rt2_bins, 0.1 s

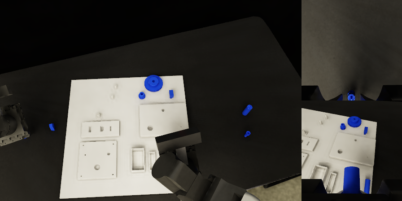R 279 -111 93, 74 -6 -67, -4 -100 4, 30. L 499 300 18, 45 4 -89, 8 -100 0, 33. Camera 146 -5 777, 42 -12 -90, -29 -96 0

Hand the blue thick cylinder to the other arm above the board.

0 133 134 129 128 129 151 193 126 128 139 128 128 128 142
